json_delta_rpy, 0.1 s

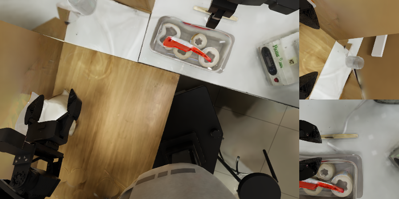R 414 -282 105, -1 0 -100, -77 64 1, 32. L 367 221 197, 79 -13 -60, -17 -99 -1, 92. Camera 281 -103 700, -6 15 -99, -35 -93 -12

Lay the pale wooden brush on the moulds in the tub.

{"right": {"position": {"x": 4.1, "y": -4.9, "z": -2.2}}}
